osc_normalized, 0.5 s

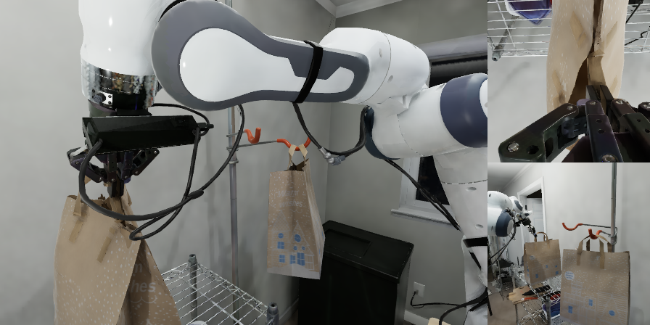R 511 504 482, 49 -5 -87, 3 100 -3, 8. Camera 62 636 594, 70 -70 -16, -71 -71 -1

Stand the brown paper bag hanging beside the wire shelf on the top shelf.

[-0.003, 0.002, 0.002, 0.000, 0.000, 0.000, 1.00]
